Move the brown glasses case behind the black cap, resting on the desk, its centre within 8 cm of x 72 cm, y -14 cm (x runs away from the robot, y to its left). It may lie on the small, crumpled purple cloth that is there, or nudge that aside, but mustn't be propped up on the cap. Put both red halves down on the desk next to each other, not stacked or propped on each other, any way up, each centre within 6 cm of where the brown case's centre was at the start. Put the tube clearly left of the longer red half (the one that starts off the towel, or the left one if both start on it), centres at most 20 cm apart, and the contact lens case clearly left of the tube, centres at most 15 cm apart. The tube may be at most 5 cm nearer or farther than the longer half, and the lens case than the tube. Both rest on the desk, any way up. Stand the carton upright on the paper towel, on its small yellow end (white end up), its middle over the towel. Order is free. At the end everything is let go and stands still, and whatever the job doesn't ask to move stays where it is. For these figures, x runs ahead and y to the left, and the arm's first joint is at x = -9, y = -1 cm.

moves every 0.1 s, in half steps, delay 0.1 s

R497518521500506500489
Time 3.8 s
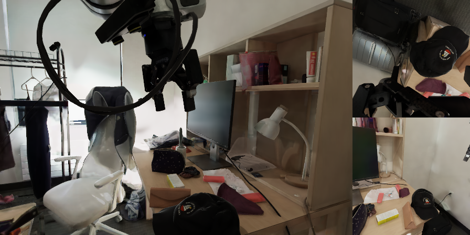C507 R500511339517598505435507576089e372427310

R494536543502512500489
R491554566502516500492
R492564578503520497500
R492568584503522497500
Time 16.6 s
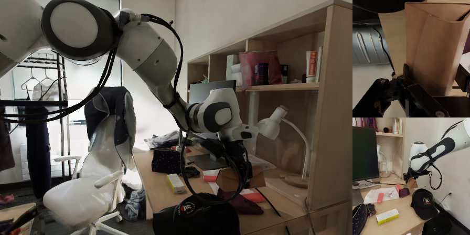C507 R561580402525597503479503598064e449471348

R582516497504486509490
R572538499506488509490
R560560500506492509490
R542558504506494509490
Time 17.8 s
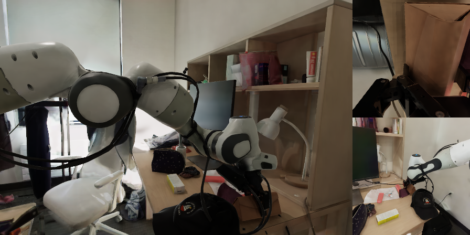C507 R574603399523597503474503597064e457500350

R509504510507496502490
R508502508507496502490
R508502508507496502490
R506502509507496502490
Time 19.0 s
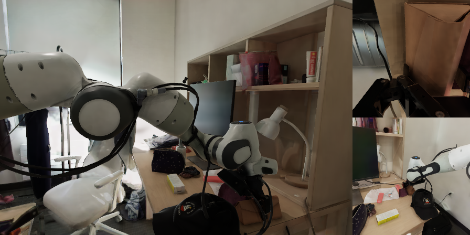C507 R576607401524597504474503596064e457507350

R496504501503498505490
R496504499
R496502499
R496502499
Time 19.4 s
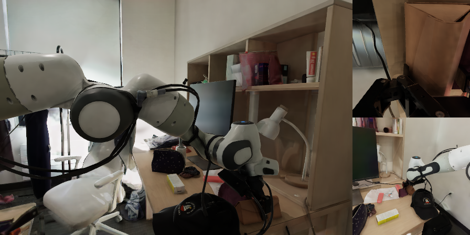C507 R576608401523597506473501596064e457508350

R496502499500498502525
R496502499500500502525
R496500499500500502525
R498498500500500502518
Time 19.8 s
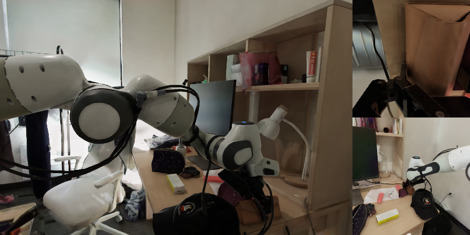C507 R576608401522597506472500596075e458508350

R499470502503502495509
R499442504503504489500
R500398500505508478500
R497360495505514472500
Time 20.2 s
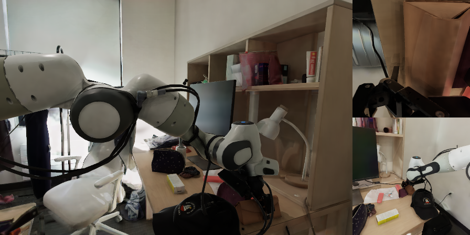C507 R577607402524597508472499596089e457506350

R495344505504518466471
R490344519504520464471
R487388540502518467474
R489434558501516469484
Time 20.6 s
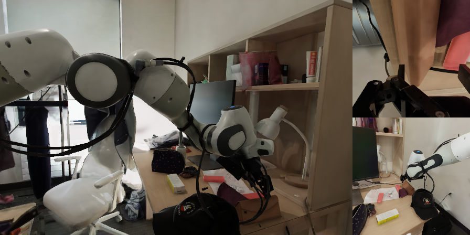C507 R580590407538592511477498597076e456492351

R495470565501514471494
R506502560501514471500
R514518550504512472500
R524524539504510472500
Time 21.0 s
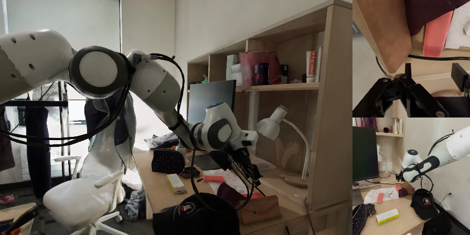C507 R578585419550586509484499599060e451489360

R531520534504508474500
R532506523503506477500
R531500519503506479500
R529496516504504481500
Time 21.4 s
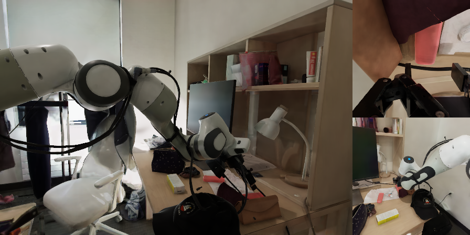C507 R578592424556583508487499599060e449497365

R526494512504504481500
R523494511502504483500
R523494511502502483500
R521492511503502485500
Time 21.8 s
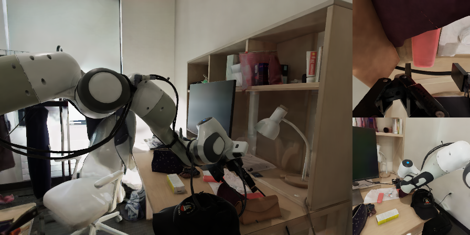C507 R579595425559581507489499599060e449501367

R521492511503502485500
R521488509503502485500
R520482507503502485500
R518478506503500487500
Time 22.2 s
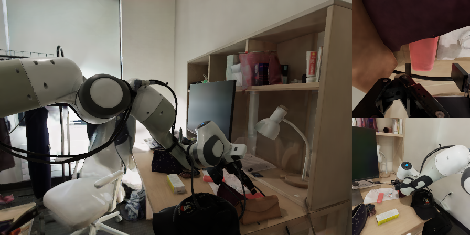C507 R580598426560579507490499599060e449505367

R517476504503500489500
R517474502502500489500
R517474502502500489500
R515478501502500491500
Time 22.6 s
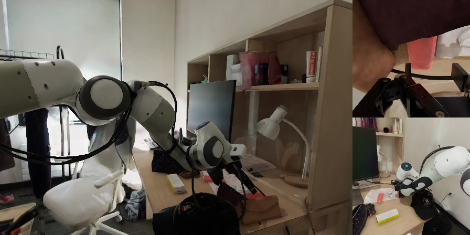C507 R580597427562578507490499599060e448506368

R506488501
R502494500
hold
hold
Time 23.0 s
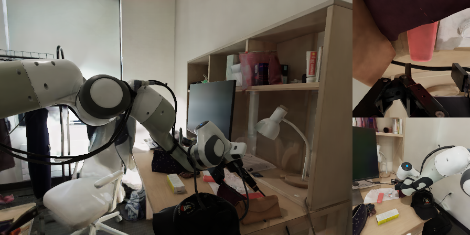C507 R582595427565576508490498599060e449505367

hold
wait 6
R498520490498494507500
R498538482495486512500
R498536484495486512500
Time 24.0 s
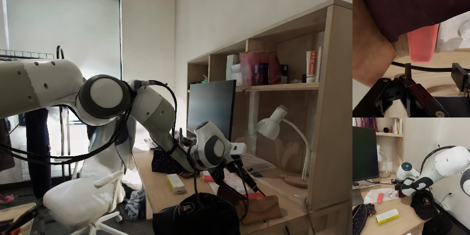C507 R582596427564576508489499599060e449506367

R503542485496490509500
R504540493497494505500
R505536503
R511532510
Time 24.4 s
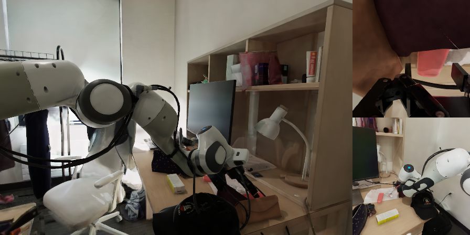C507 R581602424561579509486500599060e450508365

R517526510
R521522509
R522518505
R519512502
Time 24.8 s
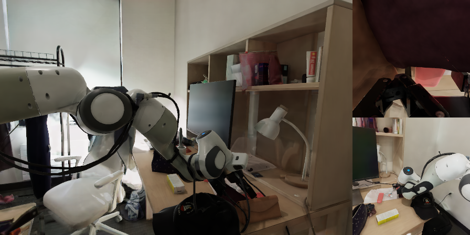C507 R581606425561578509485501599060e450513365

R517508502
R511502502
R504500499
R500496498
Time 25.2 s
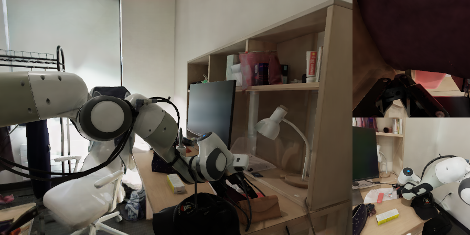C507 R582607425562578509484501599060e450516364

R496494499
R496494499499498504460
R496494499499498504460
R496494499499498504460
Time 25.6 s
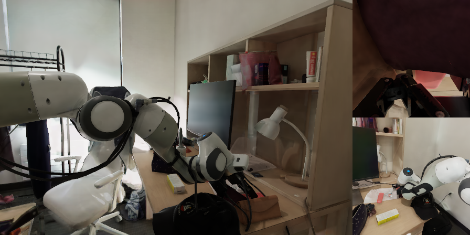C507 R582607425562578510484500599053e450516364

R495496497499500504460
R495498495499500504460
R495498495499500504460
R495498497499500504460
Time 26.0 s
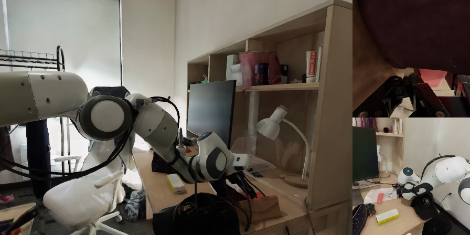C507 R582606425562578510484501599040e450516364

R495498497
hold
hold
hold
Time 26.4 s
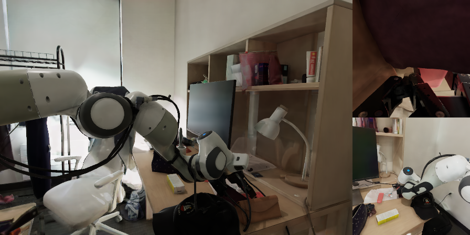C507 R582606425561579510484501599040e451514364

hold
hold
hold
hold
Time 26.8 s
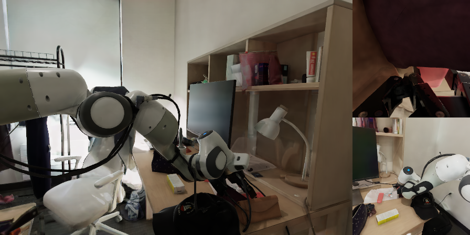C507 R582606424561579509484501599040e451514364

hold
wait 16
R502470501
R502442501
R502398501
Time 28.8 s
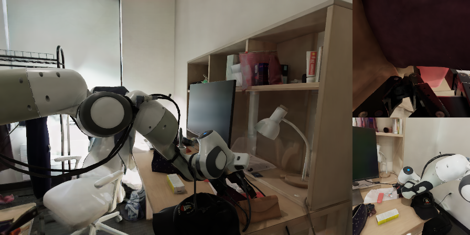C507 R582606425560579509484501599040e451514364

R497366497
R467362490
R436368481498500507490
R401416475498500507490
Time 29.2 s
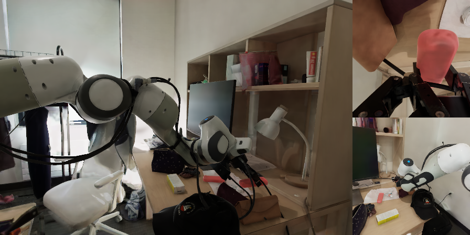C507 R584588427563577511484500599040e450502365

R379456468498500507490
R369488460
R393502458
R397504457
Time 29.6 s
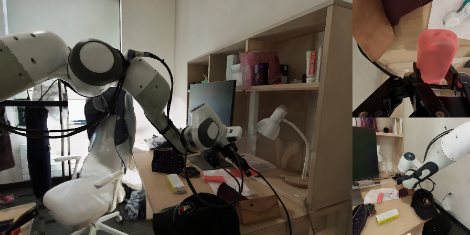C507 R573580427561579510482501598040e444484368

R397498457
R389496457
R409492465
R403492466
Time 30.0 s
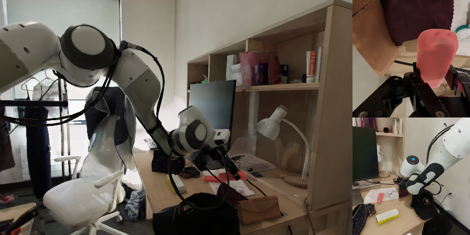C507 R561583424560579510483501598040e437476372

R401490466
R393492464
R410490470
R407492471
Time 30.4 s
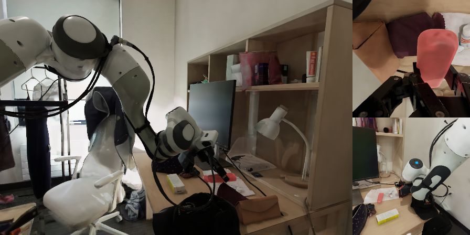C507 R549584422561579509483502599040e429470376

R402490470
R395492468
R415490471
R409490475506500501490
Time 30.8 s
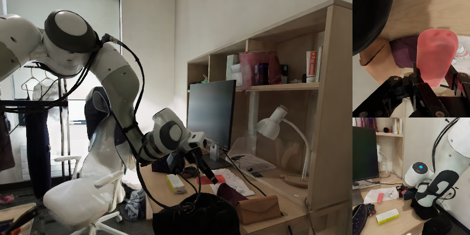C507 R537585420561579508482503598040e421467380

R407488473506500501490
R398490471506502501490
R416488475508504500490
R412490478509504502490
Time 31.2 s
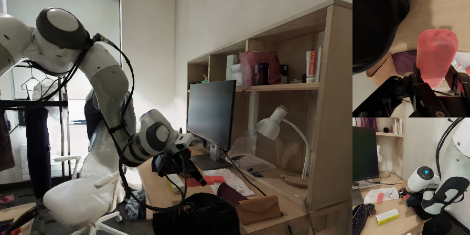C507 R526586418561579508481504598040e412464383

R408488477509502502490
R401488475508502500490
R420486476508504500490
R417496479508504500490
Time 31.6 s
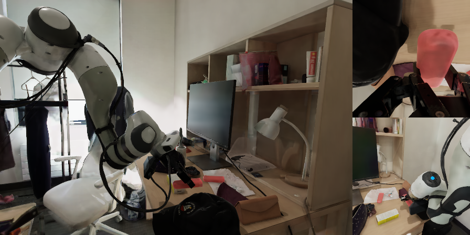C507 R514587416561579508481504598040e404463386

R415506480509504502490
R417510479509502502490
R429528480508502500490
R447538484510502498490
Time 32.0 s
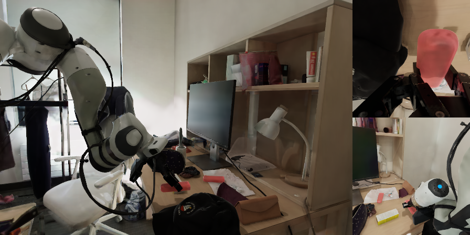C507 R502590415560580508481504598040e396463388

R466540488510504498490
R484544492508502498490
R493542496508502498490
R500536500508502498490
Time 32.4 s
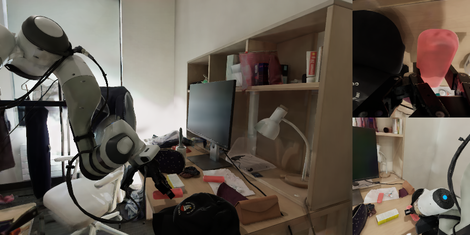C507 R496597412560580508481504598040e393467391

R505530503510502498490
R508524508510502498490
R511514510510502498490
R511512510510502498490
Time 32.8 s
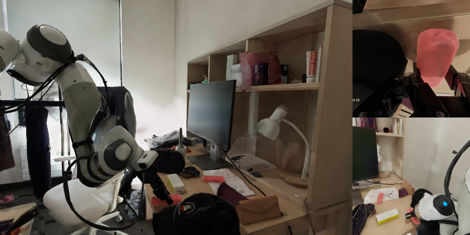C507 R495602411560580507482505598040e392471394

R509512510510502498490
R509514510510502500490
R509514510510502500490
R509514510510502500490
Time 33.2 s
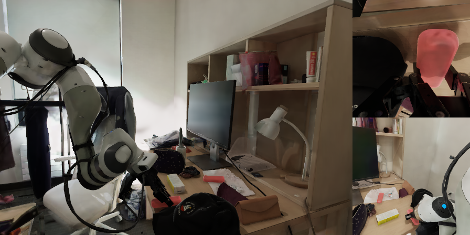C507 R495604411560580507482505598040e392473395

R509508510512502499490
R509504510512502499490
R508500508510500500490
R508500508510500500490
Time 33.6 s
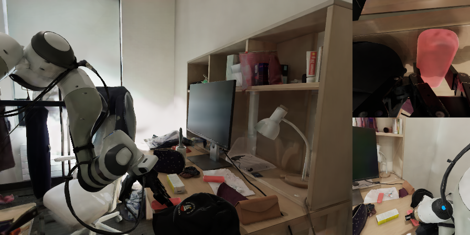C507 R495605411560580507482504598040e393475395

R506498509510502500490
R507498511510500500490
R506500507508502500490
R505500505
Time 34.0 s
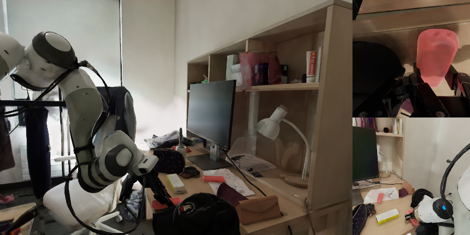C507 R496605412560579509482502598040e394475395

hold
hold
hold
hold
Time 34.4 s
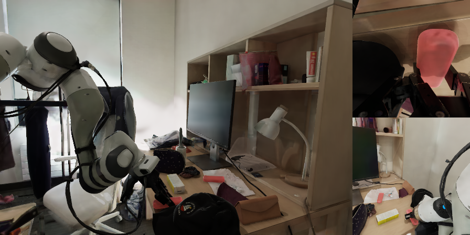C507 R497605413560579511483500599040e395475395

hold
hold
hold
R498500499498498500514
R498500499498498500511
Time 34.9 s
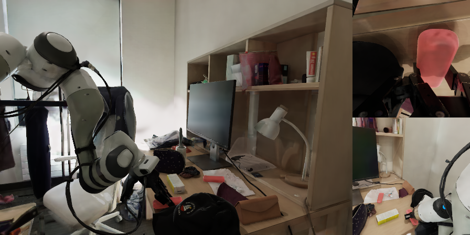C507 R497605413560579511483500599040e395475395

R498498499498498500511
R498498499498498499506
R500470498500500498500
R500442498500502498500
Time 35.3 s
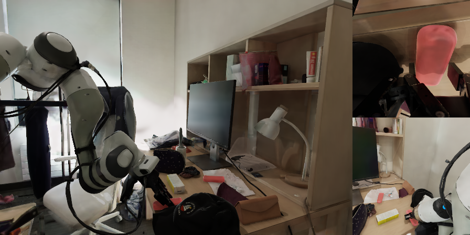C507 R496605413560579511483500598051e395475395

R508406506500506498509
R510378514500508500509
R520398530499510504506
R527430543499510506500
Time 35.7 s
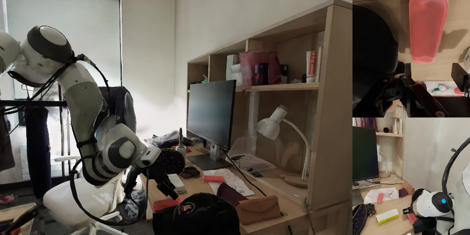C507 R501595416564576511484499599060e393471393

R536462553498508507500
R552482561497508505500
R562494567499508504500
R567502570499506504500
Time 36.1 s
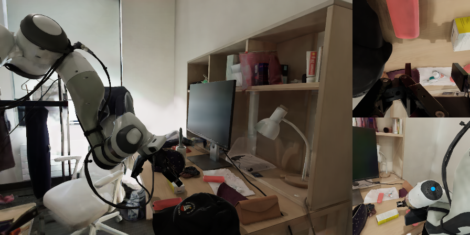C507 R506588424563577509488498599060e393466390

R569506574499506502500
R572512575499506502500
R570514576498506500500
R569516580498508500500
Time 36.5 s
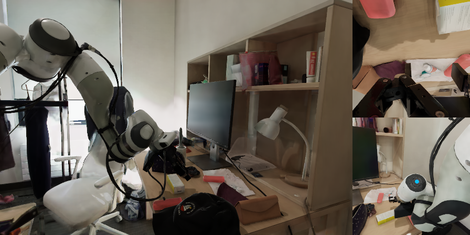C507 R515587434563578508490498599060e399469391

R569516580499508502500
R567518582500508502500
R570520584500508502500
R570524584500508502500
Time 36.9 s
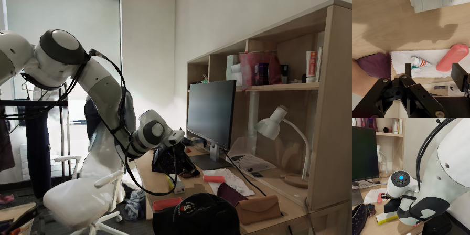C507 R524587444563577506492498600060e404475393

R568528584501510504500
R566532583503510503500
R558534578503508503500
R551534572503508503500
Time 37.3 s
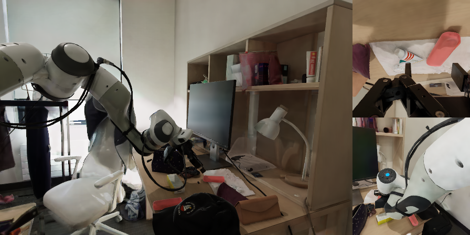C507 R534588454564577504495498600060e411484394

R542534562503506503500
R529530551503506503500
R521528544503506503500
R513526538503506505500
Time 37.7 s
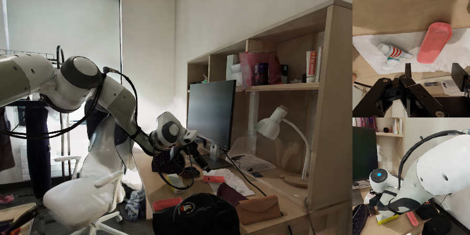C507 R541590461565576503497498600060e417494394

R510524534503504505500
R508524533503504505500
R507524529501504506500
R505524528502504508500
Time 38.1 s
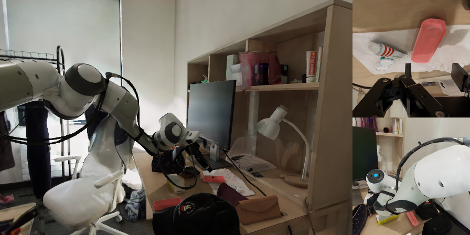C507 R544591464565576503498498600060e419499393

R503524528502504508500
R500520525504504507500
R497518521503504505500
R492518516503504505500
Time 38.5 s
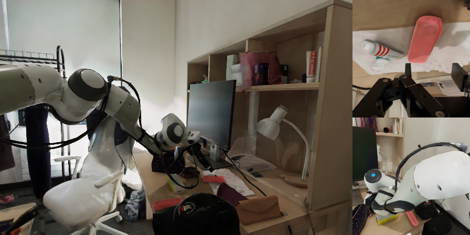C507 R546592466565576503498498600060e422503392

R489518513502504508500
R488516511502504508500
R488516509502504508500
R490512509501502506500
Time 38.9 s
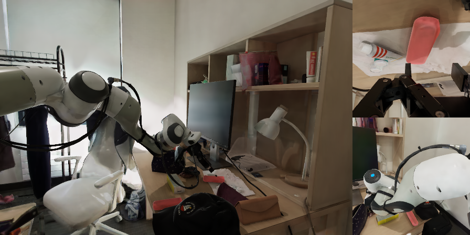C507 R546593467565576502500497600060e422504392

R493510506
R497506503
hold
hold
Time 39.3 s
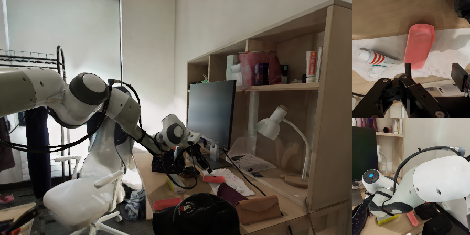C507 R545595468563577502501496600060e423505392

hold
hold
hold
hold
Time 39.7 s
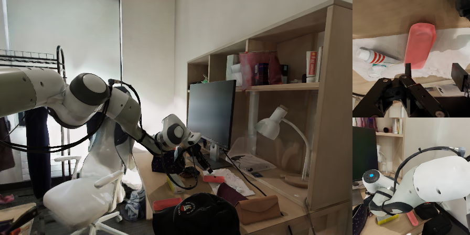C507 R545595468563578502500497600060e423506392

hold
R490508492497500511500
R482518484493502522500
R479528482494502524500
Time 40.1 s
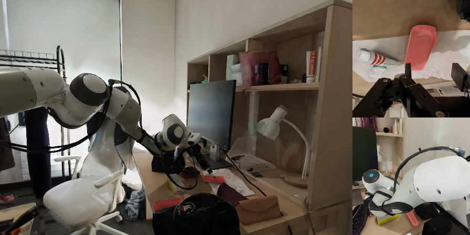C507 R544596468561579501500498600060e423506391

R484528485496502519500
R491530490499502513500
R495534495499500506500
R496528499
